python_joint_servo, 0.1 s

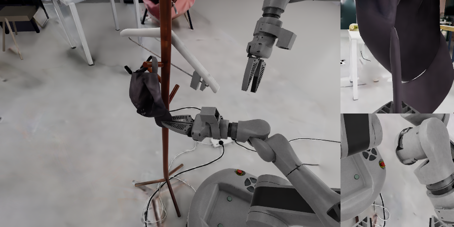R joints -114 -85 59 -114 22 49 73, 270 -191 1041, -9 62 -78, 44 73 53, 58. L joints 72 -7 40 -102 9 4 47, 512 16 923, 96 19 -19, 20 -98 5, 3. Camera 263 450 1563, 30 -57 -76, -88 -47 1
right.servo_j([-1.996, -1.486, 1.033, -1.988, 0.377, 0.853, 1.283])
right.gripper.move(0.058)
left.servo_j([1.263, -0.120, 0.690, -1.786, 0.161, 0.072, 0.825])
left.gripper.move(0.003)

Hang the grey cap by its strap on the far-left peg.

right.gripper.move(0.060)
left.servo_j([1.249, -0.138, 0.703, -1.728, 0.167, 0.031, 0.846])
left.gripper.move(0.000)
